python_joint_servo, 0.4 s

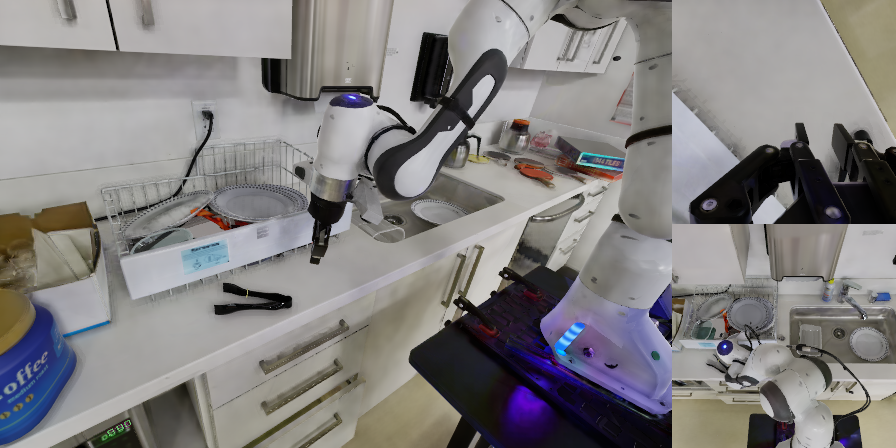R joints 1 22 36 -130 -37 153 11, 443 347 241, 14 4 -99, -80 60 -9, 28. Camera -38 701 669, 66 -56 -50, -60 -79 9
arm.servo_j([0.014, 0.385, 0.625, -2.276, -0.637, 2.676, 0.190])
arm.gripper.move(0.028)

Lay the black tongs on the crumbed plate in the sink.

arm.servo_j([0.115, 0.497, 0.586, -2.190, -0.702, 2.798, 0.228])
